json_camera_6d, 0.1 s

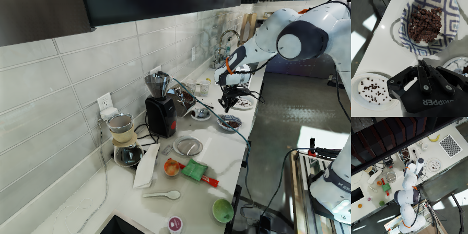R 330 -42 1093, 4 83 55, -99 12 -11, 7. Camera 640, -3 -83 -55
{"arm": {"position": [0.330, -0.042, 1.093], "rotation": [0.153, 0.539, -0.828, -0.987, 0.117, -0.107], "gripper": 0.007}}

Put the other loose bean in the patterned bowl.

{"arm": {"position": [0.331, -0.031, 1.050], "rotation": [0.095, 0.551, -0.829, -0.995, 0.081, -0.060], "gripper": 0.000}}
